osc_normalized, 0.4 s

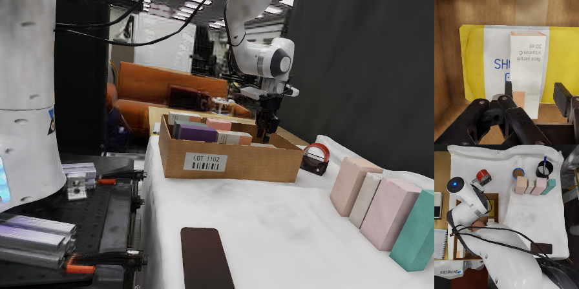R 639 366 113, 2 -1 -100, -2 100 -1, 52. Camera 183 -450 347, 31 90 -31, 95 -27 19

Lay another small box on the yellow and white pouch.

[-0.592, 0.233, 0.193, 0.005, 0.005, -0.008, -0.49]
